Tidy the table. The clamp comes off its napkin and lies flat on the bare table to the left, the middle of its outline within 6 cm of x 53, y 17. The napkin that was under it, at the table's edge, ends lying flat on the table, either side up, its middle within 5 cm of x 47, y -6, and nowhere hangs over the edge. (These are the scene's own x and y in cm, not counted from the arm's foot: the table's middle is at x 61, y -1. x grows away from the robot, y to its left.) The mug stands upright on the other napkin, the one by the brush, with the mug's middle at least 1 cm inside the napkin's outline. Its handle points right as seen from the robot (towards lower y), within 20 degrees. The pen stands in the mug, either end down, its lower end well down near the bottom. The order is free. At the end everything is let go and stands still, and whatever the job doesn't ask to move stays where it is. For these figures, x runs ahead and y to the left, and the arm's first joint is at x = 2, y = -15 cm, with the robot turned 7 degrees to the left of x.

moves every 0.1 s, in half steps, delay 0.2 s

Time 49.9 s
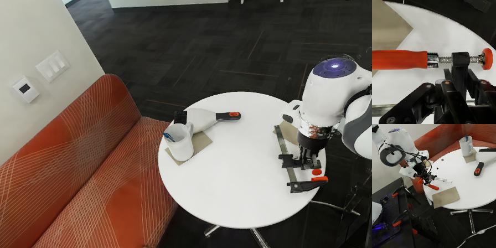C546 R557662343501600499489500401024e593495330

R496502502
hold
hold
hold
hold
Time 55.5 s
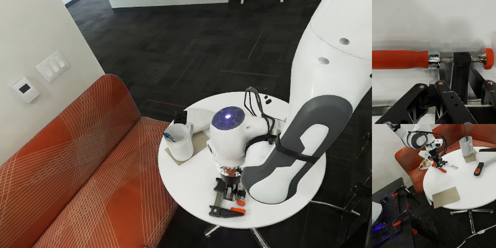C546 R503673331500600500462500407037e573518315

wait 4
R501476498
R499452497
R504424501
R512402503
R540408522
R568426543
R575448545
R585468552
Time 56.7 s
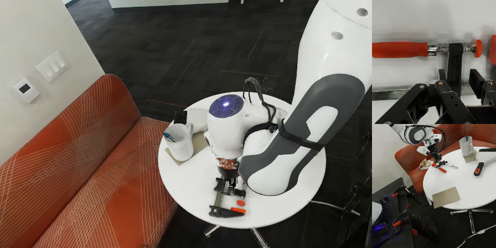C546 R502663331499600500462499407037e576512315

R587480558
R587486560
R565486546
R565486543
R563486542
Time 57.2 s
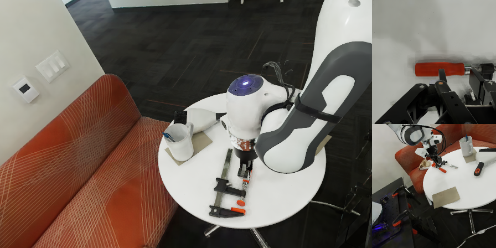C546 R516661342502600500462501408037e581505320

R572486548
R557484538
R560484540499500504463
R562484541499500504463
R572486548499500504466
